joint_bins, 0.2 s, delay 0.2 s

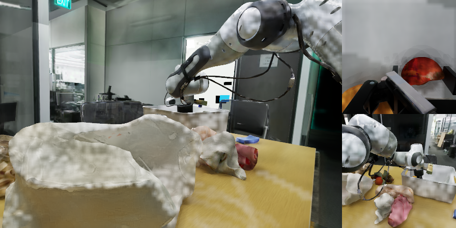R joints -14 39 -7 -82 -6 125 -106, 687 -276 23, 0 -17 -99, -100 0 0, 67. Camera 74 472 254, 69 -71 -12, -71 -70 6

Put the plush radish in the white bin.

128 128 128 128 128 128 128 190
